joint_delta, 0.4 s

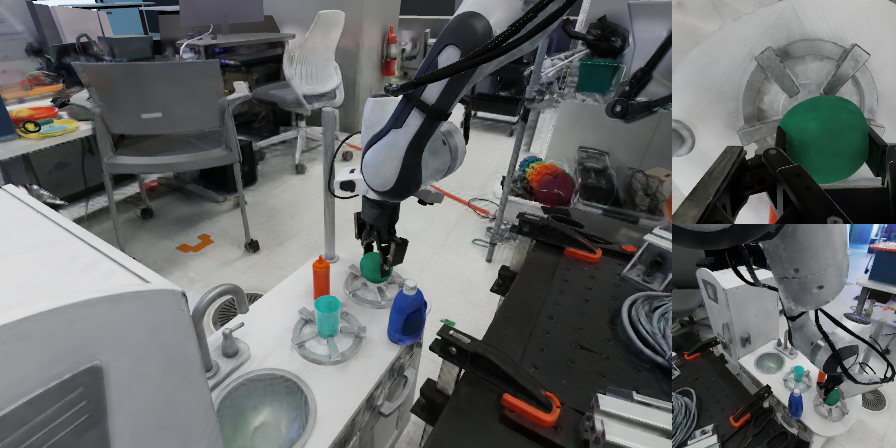R joints -21 74 6 -83 -13 156 -76, 619 -162 66, 0 1 -100, -93 37 1, 57. Camera 274 401 558, 54 -67 -52, -78 -63 0

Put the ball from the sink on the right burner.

R499505499510492498494460
